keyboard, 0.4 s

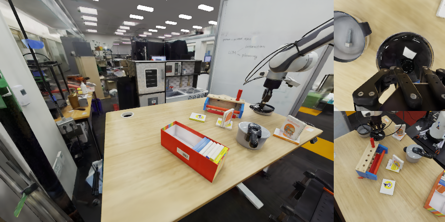R 645 290 701, 1 100 3, -56 3 -83, 30. Camera 406, 1 45 89, 100 -2 0

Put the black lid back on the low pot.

> d43 r12 w35 x29
